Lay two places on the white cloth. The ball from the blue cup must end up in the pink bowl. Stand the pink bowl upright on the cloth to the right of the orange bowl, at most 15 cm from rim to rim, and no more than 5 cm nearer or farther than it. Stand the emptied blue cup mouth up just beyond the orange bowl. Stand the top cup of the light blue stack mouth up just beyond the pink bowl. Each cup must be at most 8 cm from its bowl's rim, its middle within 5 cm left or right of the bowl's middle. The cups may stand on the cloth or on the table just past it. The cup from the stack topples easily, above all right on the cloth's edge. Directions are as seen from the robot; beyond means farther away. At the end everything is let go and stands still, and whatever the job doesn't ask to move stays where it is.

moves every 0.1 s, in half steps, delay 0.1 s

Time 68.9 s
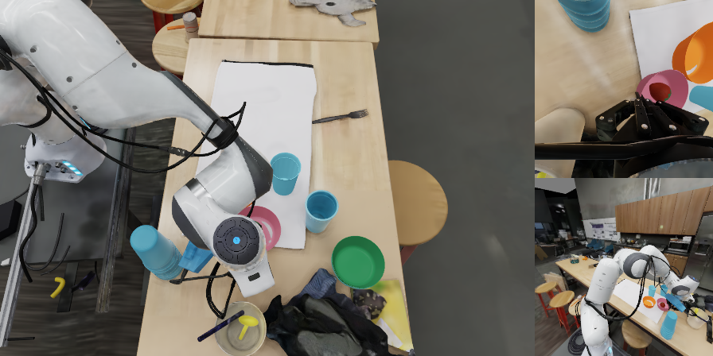C563 R490718313498597523538479590003e413591364

R505508506500502493498
R505508506500502493498
R505508506500502493498
R505506506
R501504506
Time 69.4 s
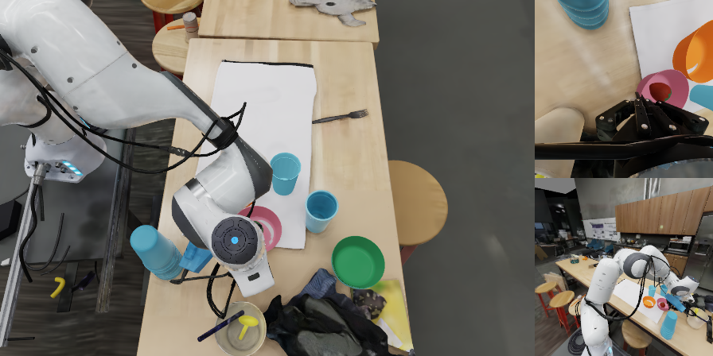C563 R491718313500597523538479590003e413591364

R499502504
R498502503
R498500503
R498500503
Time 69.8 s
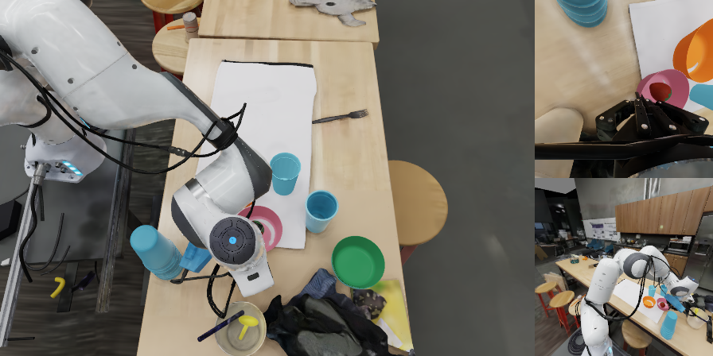C563 R491719314501597523538478590003e413591364

R498500503500500500520
R498498503500500500520
R498498503500500500518
R497494500500500500508
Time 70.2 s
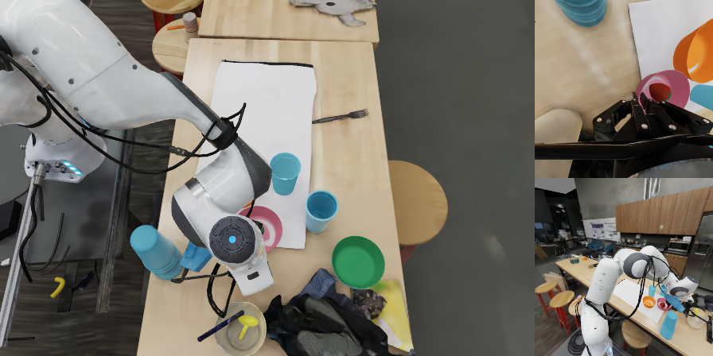C563 R491719314501597523538478590018e413591364

R497460490
R497430483
R497400480
R493382483
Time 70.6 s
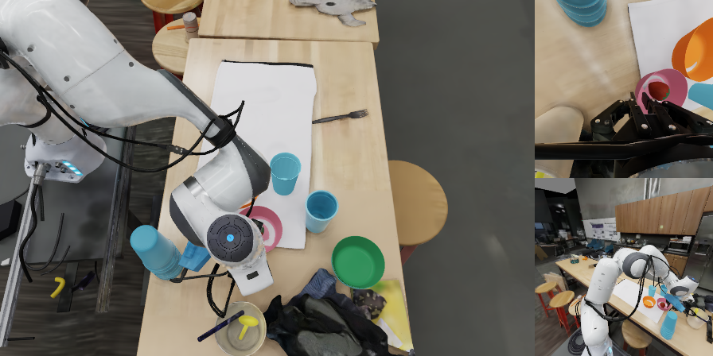C563 R492716313503597522538478590023e412590364

R489374485
R486376488503500507500
R486380492501500508540
R485382494501500508540
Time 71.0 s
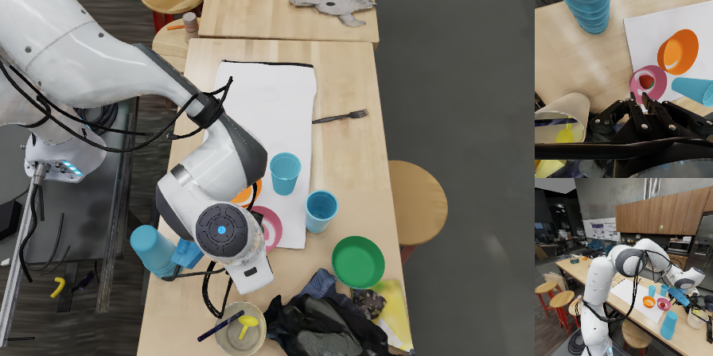C563 R493699312505597523537477590024e406585366

R485418494500500510540
R486450495499502509540
R485478494499502509540
R486492495500500510535
